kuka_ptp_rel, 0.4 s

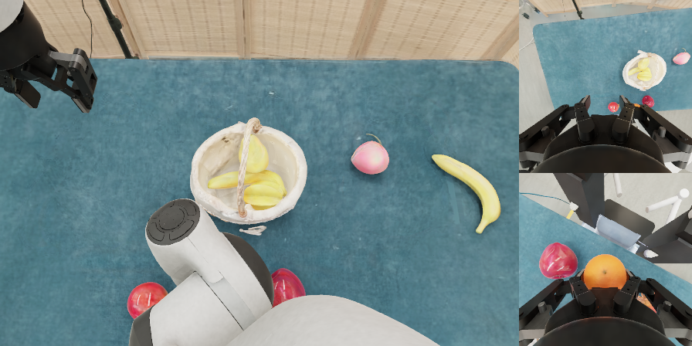R joints 16 12 28 -143 -2 136 149, 272 39 77, -25 -16 -95, -54 84 0, 73. L joints 2 -12 -2 -115 0 103 -43, 494 252 418, 0 0 -100, -2 -100 0, 59. Camera 249 -17 846, 36 2 -93, 7 -100 1

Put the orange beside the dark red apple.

R: PTP_REL {A1 1.30, A2 4.25, A3 -1.43, A4 0.75, A5 -2.74, A6 3.08, A7 2.15}
R: GRIP(34.1)
L: GRIP(59.8)
